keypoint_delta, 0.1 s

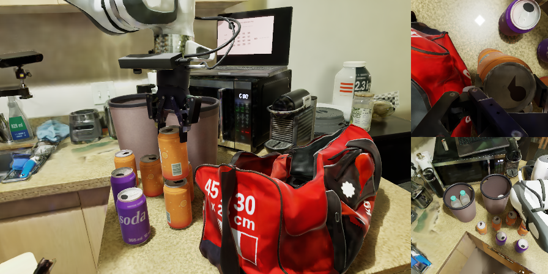R -87 204 587, -9 98 -15, -85 0 53, 58. Camera 438, -2 33 94, 100 5 0

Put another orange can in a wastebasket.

R500455503484500510517499492
